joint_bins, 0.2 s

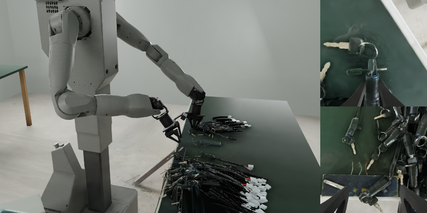R joints -19 -38 50 97 -72 -35 -44, 571 -143 135, 58 7 -81, 15 -99 2, 65. L joints 41 40 -72 -66 -23 -7 62, 564 259 30, -7 -13 -99, -86 51 0, 17. Torso joints -139. Camera 958 -1663 881, -29 89 -34, 95 31 0

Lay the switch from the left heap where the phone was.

128 128 128 128 128 128 128 186 128 130 129 124 128 129 129 0 128
